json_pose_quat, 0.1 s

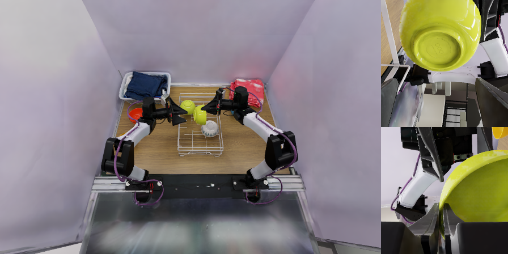R 322 -30 292, 18 98 -10, -5 -9 -99, 4. L 306 70 249, 26 -96 -10, 0 -11 99, 77. Camera -165 49 952, 49 -1 -87, -1 -100 1
{"right": {"position": [0.322, -0.030, 0.292], "rotation": [0.669, -0.737, 0.079, -0.053], "gripper": 0.004}, "left": {"position": [0.306, 0.070, 0.249], "rotation": [0.663, 0.737, 0.088, 0.097], "gripper": 0.077}}

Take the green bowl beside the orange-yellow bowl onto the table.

{"right": {"position": [0.321, -0.066, 0.292], "rotation": [0.643, -0.758, 0.059, -0.090], "gripper": 0.000}, "left": {"position": [0.310, 0.078, 0.249], "rotation": [0.648, 0.751, 0.081, 0.098]}}
